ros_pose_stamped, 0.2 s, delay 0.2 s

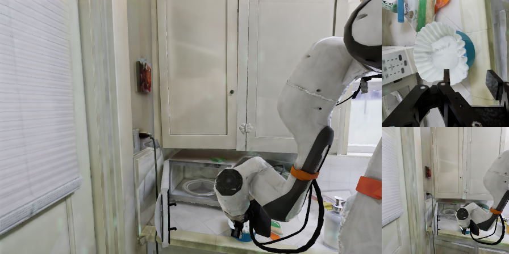R 382 -79 122, 38 -56 -74, -41 62 -67, 48. Camera -78 423 561, 85 -52 -11, -52 -85 0
pose: {position: {x: 0.3823, y: -0.0787, z: 0.1216}, orientation: {x: -0.269, y: 0.893, z: -0.345, w: 0.109}}
gripper: {position: 0.0478}

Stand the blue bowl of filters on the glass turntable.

pose: {position: {x: 0.3884, y: -0.0863, z: 0.0994}, orientation: {x: -0.282, y: 0.887, z: -0.349, w: 0.113}}
gripper: {position: 0.0482}
